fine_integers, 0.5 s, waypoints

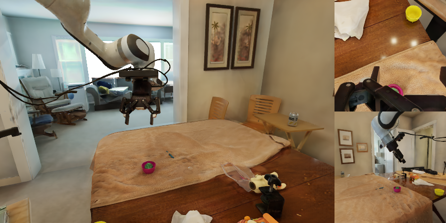R 491 37 236, -40 -40 -83, -69 72 -1, 89. Camera 202 -455 441, 63 73 -27, 75 -66 -1
49142,3690,23645,9618,-23918,3098,8900

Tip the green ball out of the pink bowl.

55159,9818,14476,11223,-20171,5764,8900
